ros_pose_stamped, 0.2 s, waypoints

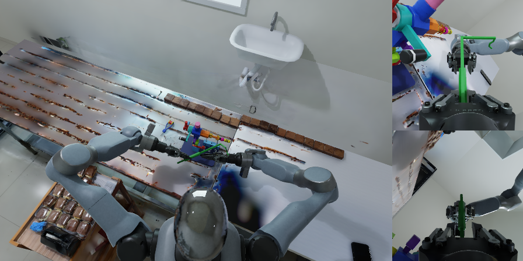R 432 -1 192, -7 98 18, -65 -18 74, 30. L 418 64 193, -14 -93 -34, -65 -18 74, 15. Camera -125 12 1229, 56 2 -83, 7 -100 2
right_pose: {position: {x: 0.4323, y: -0.0013, z: 0.1924}, orientation: {x: -0.247, y: 0.590, z: 0.729, w: 0.245}}
right_gripper: {position: 0.0298}
left_pose: {position: {x: 0.4183, y: 0.0641, z: 0.1925}, orientation: {x: 0.754, y: -0.322, z: 0.147, w: 0.554}}
left_gripper: {position: 0.0148}

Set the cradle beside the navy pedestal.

right_pose: {position: {x: 0.4332, y: 0.0049, z: 0.1926}, orientation: {x: -0.246, y: 0.591, z: 0.729, w: 0.245}}
right_gripper: {position: 0.0310}
left_gripper: {position: 0.0028}
